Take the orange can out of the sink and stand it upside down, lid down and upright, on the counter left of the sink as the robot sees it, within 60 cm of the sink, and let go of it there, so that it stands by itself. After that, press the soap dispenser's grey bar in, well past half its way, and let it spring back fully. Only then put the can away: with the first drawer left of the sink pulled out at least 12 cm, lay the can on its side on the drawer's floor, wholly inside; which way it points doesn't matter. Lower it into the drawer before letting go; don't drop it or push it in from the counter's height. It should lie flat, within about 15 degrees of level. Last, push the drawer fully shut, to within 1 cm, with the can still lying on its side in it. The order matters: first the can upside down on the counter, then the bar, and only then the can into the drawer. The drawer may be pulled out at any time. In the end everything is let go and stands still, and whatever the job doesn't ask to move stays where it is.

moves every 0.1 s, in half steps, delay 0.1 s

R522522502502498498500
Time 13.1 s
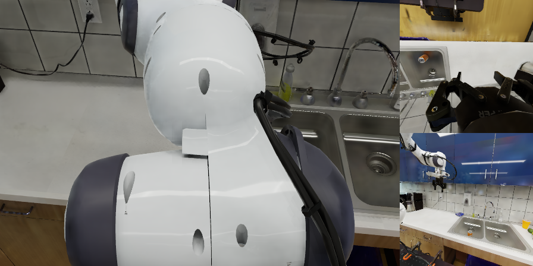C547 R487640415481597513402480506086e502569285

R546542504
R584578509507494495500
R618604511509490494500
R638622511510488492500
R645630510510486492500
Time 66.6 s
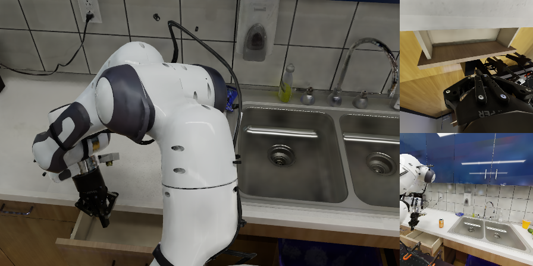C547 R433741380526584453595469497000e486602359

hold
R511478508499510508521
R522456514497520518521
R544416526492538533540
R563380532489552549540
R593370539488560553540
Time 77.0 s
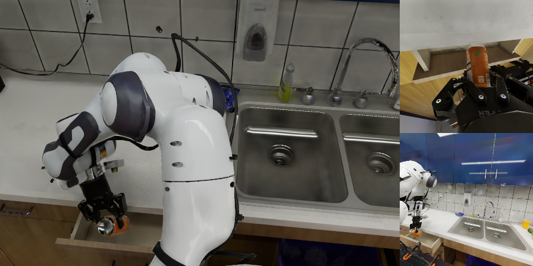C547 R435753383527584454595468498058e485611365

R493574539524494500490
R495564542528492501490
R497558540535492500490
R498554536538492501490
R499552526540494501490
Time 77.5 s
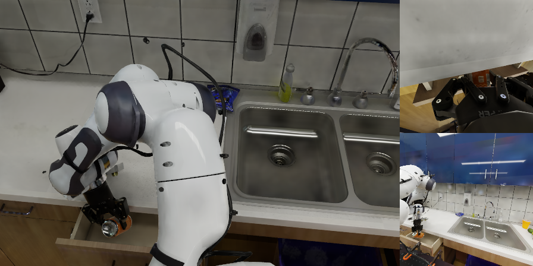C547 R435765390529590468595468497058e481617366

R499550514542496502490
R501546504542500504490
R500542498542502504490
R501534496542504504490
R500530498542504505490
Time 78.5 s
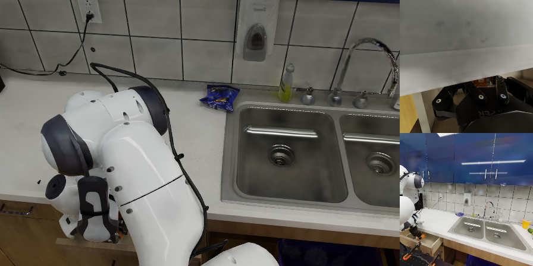C547 R433782397527594519595477479058e459619357

R500528536540510515490
R498530544538510517490
R495532550538510517490
R495534542528508513490
R494534531521506510490
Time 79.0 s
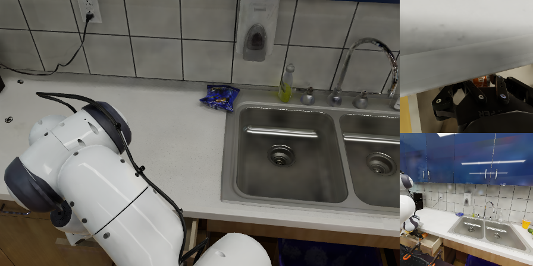C547 R433786405523588542594490468058e445625347

R497528518509504508490
R500520510503502507490
R503510505
R504506501
R505508497
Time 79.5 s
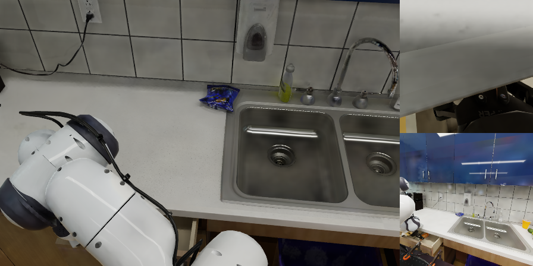C547 R432789409522585548594496466058e441631344

R505508495
R505506495496500501529
R505506495498500502529
R505506495498500500529
R503504494498500500521
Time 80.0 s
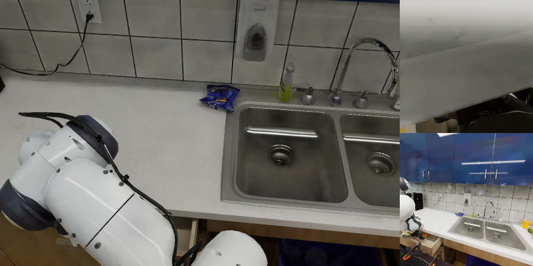C547 R432789409520586547594497466070e441631344

R500502498500500500512
hold
hold
hold
hold
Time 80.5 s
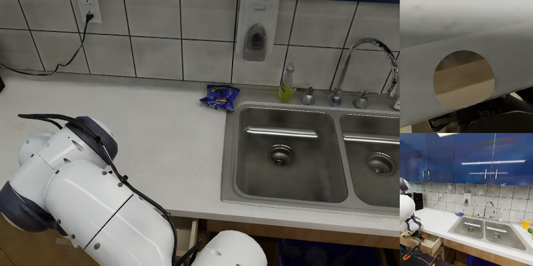C547 R433790408520586547594497466086e440631344

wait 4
R496482487494498501500
R490466474487498502500
R485438457479496502500
R484410442473496501500
R483374426472490497486
R485348416474486495486
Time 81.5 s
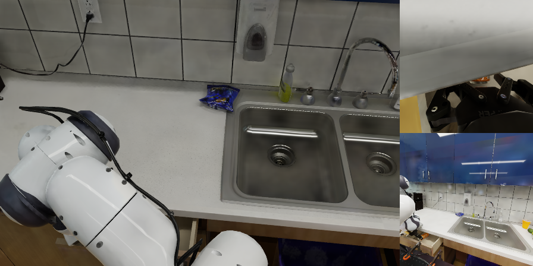C547 R428785404518589541595496468085e443626344

R483338401477480490462
R480338387482478485473
R476360374485474481460
R473382367487472479460
R484412387489476482460
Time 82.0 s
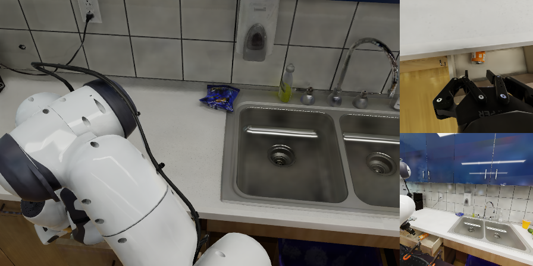C547 R418762389516593534597491479048e452604339

R495434414491480484460
R512456447494488487467
R521472471496492489477
R525480484496496491487
R523484488497496491500
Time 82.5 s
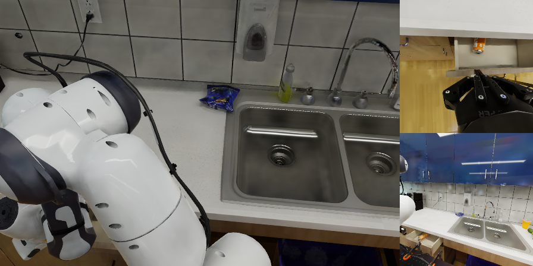C547 R414754378517593533598486488001e456595333

R520482489497496491500
R520482491497496491500
R516482491497498493500
R509486494
R505490495
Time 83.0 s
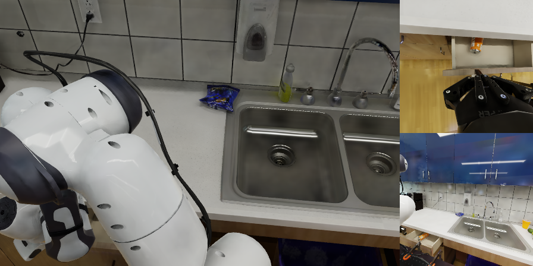C547 R416753377520592533598483489000e456594333

R502496498
hold
R502504502
R500506502
R498506502
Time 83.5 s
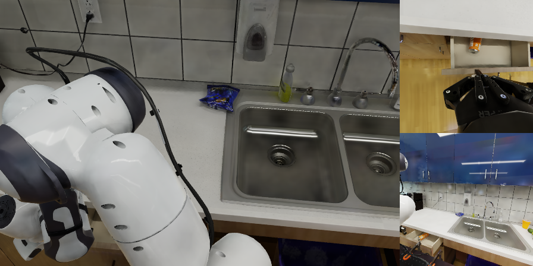C547 R417752376521592532598482489000e458593332

R496504501
R496504499
R496504501
R496504501
R496504501
R485524483503498507500
R472544462506498513500
R462594451509498518500
R461636444513500521500
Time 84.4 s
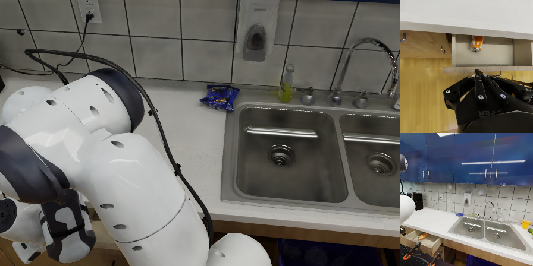C547 R415754374517593533598485491000e456595332

R469666468512502514500
R477682494511502508500
R483650527509502506500
R486614552507500505500
R488570565507500505500
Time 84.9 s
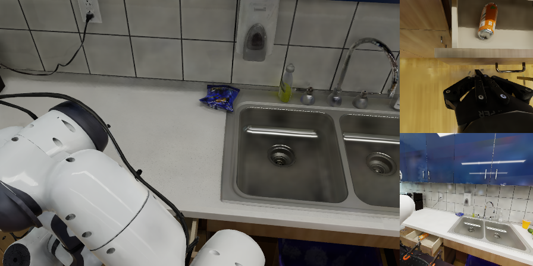C547 R413778367513591538599490489000e442612333

R488536569507498505500
R490518577507498505500
R494510588509498506500
R501506608513498504500
R502506622516498503500
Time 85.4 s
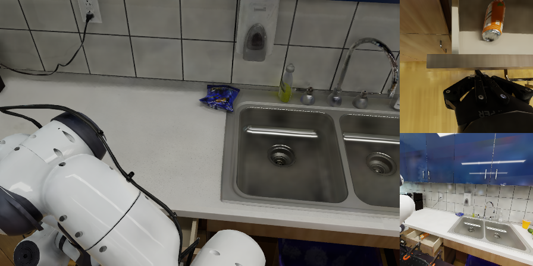C547 R413784377513590541599491489000e439620337

R504506627516498503500
R504506627516498501500
R504506625516496501500e498540520
R504506625518494499500e496542520
R503506618516494499500
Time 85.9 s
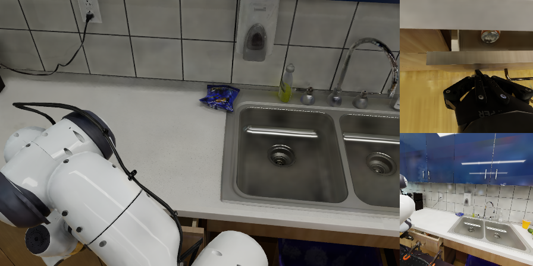C547 R415784394513587547599492487000e441624341

R502506610514494501500
R501506596510494500500
R499506583506494499500
R497506562504494501500
R494506544504494501500
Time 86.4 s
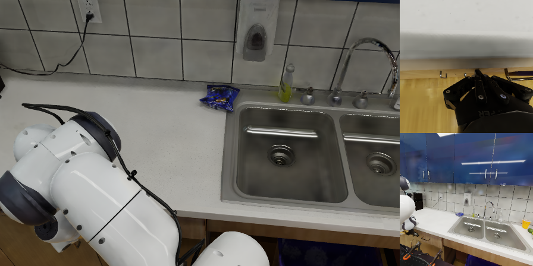C547 R416785408513584552599492487000e442628345

R493506529
R492506521502494500500
R493506517502494500500
R493504517
R495504517
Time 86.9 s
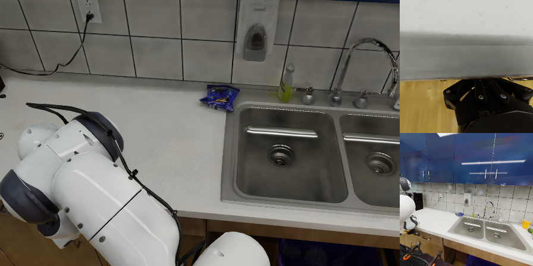C547 R416785411513584552599493488000e442629346

R497502516
R498500512
R497500506
hold
R500496502
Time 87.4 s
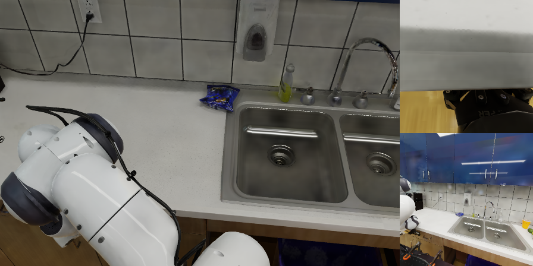C547 R416786413511584553599493490000e442631346

R500496502
R500496502
R500496502
R500496502
R500496502
R500496502
R500496502
R498480479498502502500
R496464457494502501500
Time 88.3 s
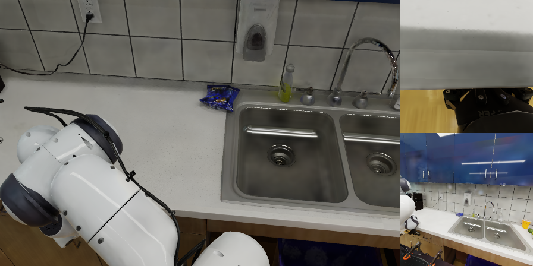C547 R416786413511584553599493490000e442629345

R497428428488502500524
R502398397480504498524
R512366376470502497540
R522344366465502494540
R532356378467500494540
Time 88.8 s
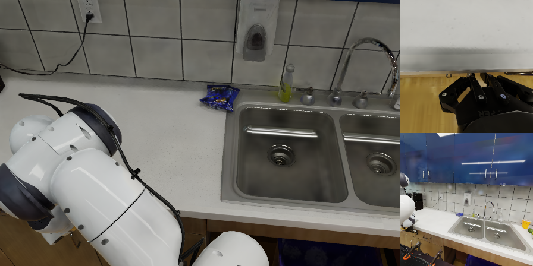C547 R412774407511586549599494488027e444620343

R540378393471498493540
R544422416477498492540
R541460432483498493536
R533484443487498494527
R525498450489496496517
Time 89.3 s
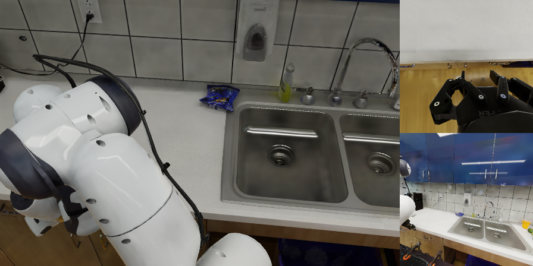C547 R413756398512591541599492488074e454601339

R521500453489496496508
R518498458491496496500
R514496466491498496500
R510492479494498497500
R506492491
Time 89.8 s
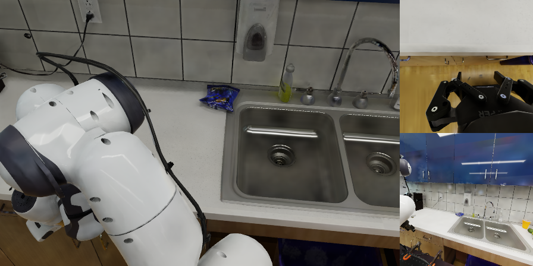C547 R415757392514592537599490489086e455600339

R502494498
hold
hold
R498504502
R498506502
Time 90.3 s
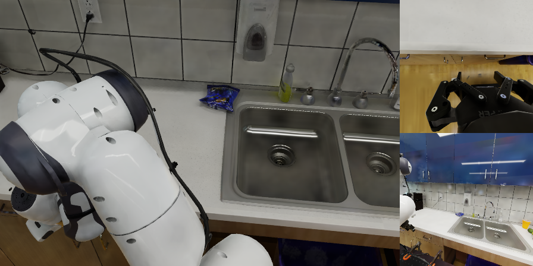C547 R416755391514592536599489490086e457598338

R498506502
R498506502
R498506502
R498506502
R498506502
R498506502
R498506502
R498504502
R495504503
R495502503
R495500503
R495500503
hold
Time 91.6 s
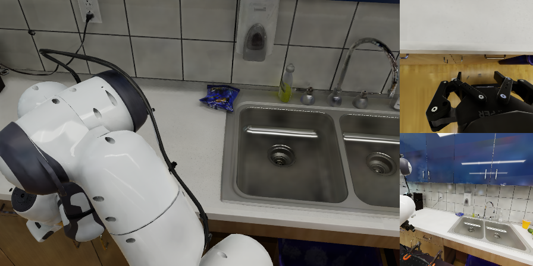C547 R416756392514592536599489490086e456599339

hold
hold
hold
hold
hold
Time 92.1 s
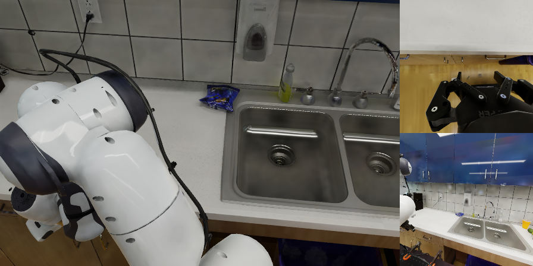C547 R416756392514592536599489490086e456599339

done
